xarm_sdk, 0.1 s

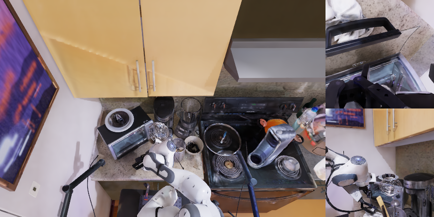R 338 125 192, 13 58 -80, -55 72 43, 83. Camera -254 -26 1528, 61 0 -79, 0 -100 0
arm.set_servo_cartesian([338.3, 125.0, 192.2, 151.9, 24.7, -154.9])
arm.set_gripper_position(850)

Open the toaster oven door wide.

finish()
